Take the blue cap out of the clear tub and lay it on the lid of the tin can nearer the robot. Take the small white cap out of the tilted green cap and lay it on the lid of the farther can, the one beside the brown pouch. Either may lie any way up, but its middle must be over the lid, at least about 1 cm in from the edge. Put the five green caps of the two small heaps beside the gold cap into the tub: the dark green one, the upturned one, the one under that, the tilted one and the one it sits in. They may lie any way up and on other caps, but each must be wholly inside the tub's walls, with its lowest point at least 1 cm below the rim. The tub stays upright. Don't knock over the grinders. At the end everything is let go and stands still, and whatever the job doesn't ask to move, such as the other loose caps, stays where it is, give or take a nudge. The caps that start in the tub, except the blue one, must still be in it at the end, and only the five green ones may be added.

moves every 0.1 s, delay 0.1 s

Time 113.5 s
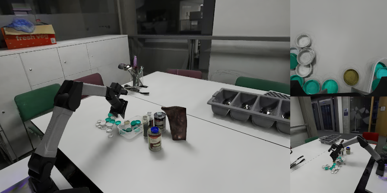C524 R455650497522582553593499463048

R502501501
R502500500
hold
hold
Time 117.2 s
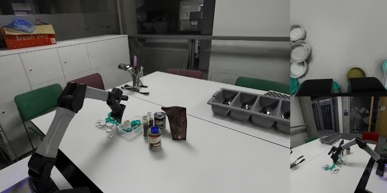C524 R454660496520585548593500463001

hold
R503478501502500499500
R506457502505500498500
R509444495504500499500
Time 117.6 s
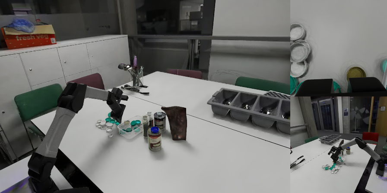C524 R454659495519586547593500463001

R512433489504500499500
R518425477505500499499
R526423464504500499499
R530440456502499500499
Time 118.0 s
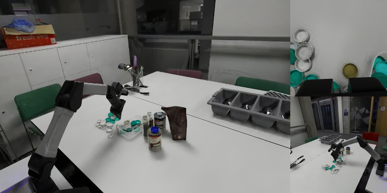C524 R456647492519586547592500462001

R530458455500498501499
R524474460498497502499
R517494465496496503500
R514505469495496504500
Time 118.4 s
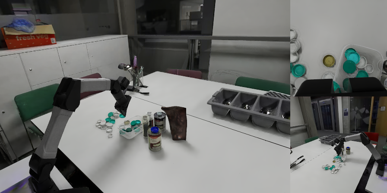C524 R466638480519587545591501459001

R515512473495496503499
R512513478496496503499
R508521483496497503499
R504527487497497503499
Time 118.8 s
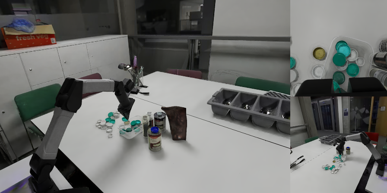C524 R471639473517590541592501460001

R501529490497497503499
R503527492498497502499
R507521494
R508516496
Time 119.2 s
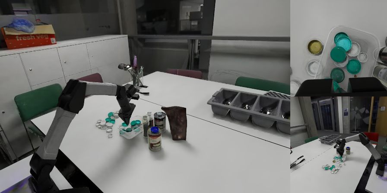C524 R470647470513592537592502461001

R507513497
R506512499502499500499
R505513499
R505514498
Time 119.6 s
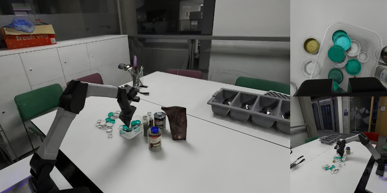C524 R471650469513592536592502461001

R504512498
R504509498
R505506498
R505505498
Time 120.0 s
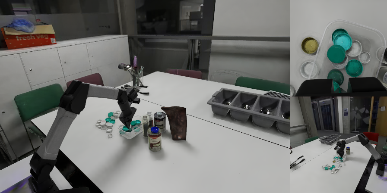C524 R471653469513592536592502461001

R504505497
R504505497
R503503497
R503500500
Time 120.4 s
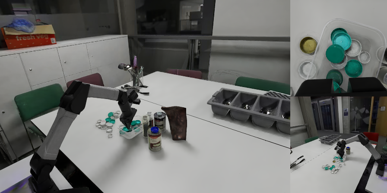C524 R472654468512592537592503461001

R501499502
hold
hold
hold
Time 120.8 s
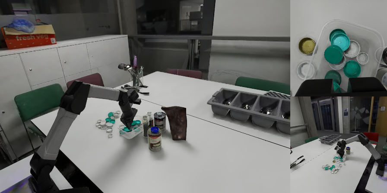C524 R472654469513592538592503462001

hold
R499500499499500500540
R499500499499500500540
R499500499499500500536
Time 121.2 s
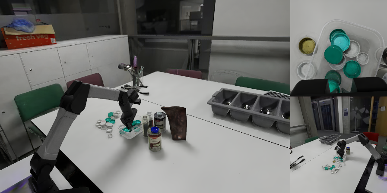C524 R472654469513592538592503462019

R500500499499500500515
hold
hold
hold
R500481501501500498500
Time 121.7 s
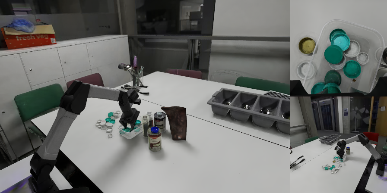C524 R472654469513592538592503462045

R501463503503500496500
R499450503504504495500
R499439504505507494500
R493429504507512493500
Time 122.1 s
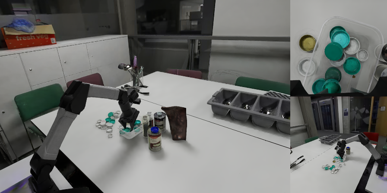C524 R472651467512593536592503461045

R488425503508516493500
R484430501509517494500
R482439498510516494500
R486462496507513497500
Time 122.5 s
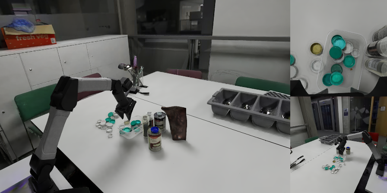C524 R469634468522589539587500451045

R490482495504510499500
R495495499502507500500
R495501499500506501500
R496498502501505500500
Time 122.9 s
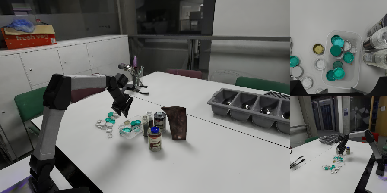C524 R466629466526589539583500445045

R497497503502504500500
R497497503502503500500
R497497502
R497497502
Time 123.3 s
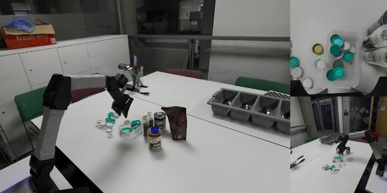C524 R466630466526589538582500443045

R497496502
R498495503
R500493503
R501493503
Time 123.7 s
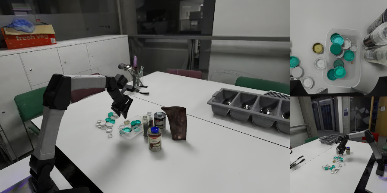C524 R465631466526589537581501442045

R501493501
R501494501
R501494501
R500495500
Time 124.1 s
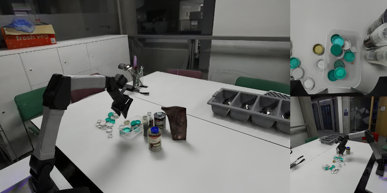C524 R465630467527589538581501441045

R500497500
hold
hold
hold
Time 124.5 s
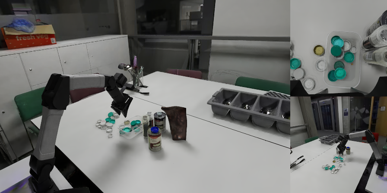C524 R465629467528588539581501441045

hold
hold
hold
hold
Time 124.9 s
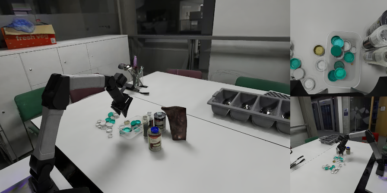C524 R465629467528588539581501441045

hold
hold
hold
hold
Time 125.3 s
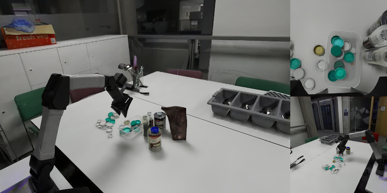C524 R465629467527588539581501441045

hold
hold
hold
hold
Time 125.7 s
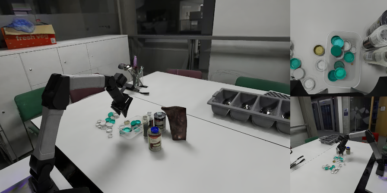C524 R465629467527588539581501441045

done
